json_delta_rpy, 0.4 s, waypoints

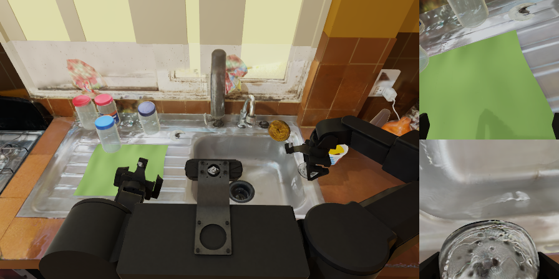R 392 -329 226, 1 5 -100, 99 -10 0, 74. L 369 237 216, 92 3 -38, -9 -95 -29, 99. Camera -185 6 907, 72 1 -69, 1 -100 1

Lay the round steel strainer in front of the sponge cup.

{"right": {"position": {"x": -21.7, "y": -97.3, "z": -5.8}, "rotation": {"roll": -0.8, "pitch": 0.2, "yaw": -6.2}, "grip": 0.55}, "left": {"position": {"x": 0.0, "y": 0.0, "z": 0.1}}}
